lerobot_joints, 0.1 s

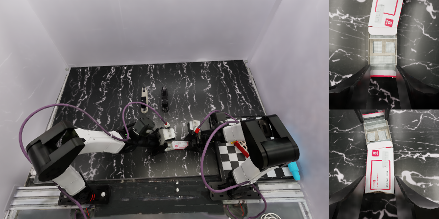R joints 10 92 24 3 -65 -61, 207 -126 21, 1 92 -39, 100 -2 -2, 40. L joints -52 97 39 12 19 19, 197 -19 21, 15 -72 -68, -98 -19 -1, 37. Camera -129 -37 835, 55 0 -84, -3 -100 -2
{"right_j1.pos": 10.5, "right_j2.pos": 91.7, "right_j3.pos": 24.0, "right_j4.pos": 2.7, "right_j5.pos": -65.1, "right_j6.pos": -61.1, "right_grip.pos": 43, "left_j1.pos": -51.8, "left_j2.pos": 96.6, "left_j3.pos": 38.9, "left_j4.pos": 12.1, "left_j5.pos": 19.3, "left_j6.pos": 19.3, "left_grip.pos": 39}

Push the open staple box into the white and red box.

{"right_j1.pos": 10.5, "right_j2.pos": 91.7, "right_j3.pos": 24.0, "right_j4.pos": 2.8, "right_j5.pos": -65.1, "right_j6.pos": -61.1, "right_grip.pos": 38, "left_j1.pos": -50.1, "left_j2.pos": 98.2, "left_j3.pos": 42.8, "left_j4.pos": 6.8, "left_j5.pos": 27.2, "left_j6.pos": 26.2, "left_grip.pos": 34}
